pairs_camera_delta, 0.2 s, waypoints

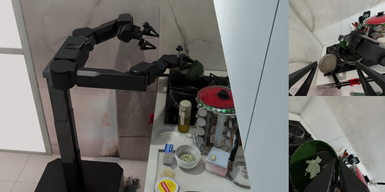R 285 -182 1882, 99 7 10, 12 -36 -93, 9. L 66 -317 1936, 93 34 11, -21 78 -59, 99. Camera 1206, 0 -83 -56

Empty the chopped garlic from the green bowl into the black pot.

R: position x=+5 y=-8 z=+10 rotation rx=-7.5 ry=+1.3 rz=-6.3 grip=-9 | L: position x=-2 y=+1 z=+0
